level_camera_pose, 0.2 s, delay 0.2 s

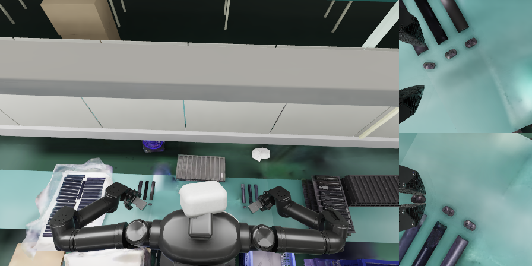R 400 1396 299, 0 100 0, -47 0 88, 11. L -398 1391 323, 0 100 0, -53 0 -85, 60. Camera 1436, 1 85 52, 100 -1 0
R600849325500600500453500588011 L401848331500600500447500415060

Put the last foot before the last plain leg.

R599853324500600500453500588000 L401848331500600500447500415059
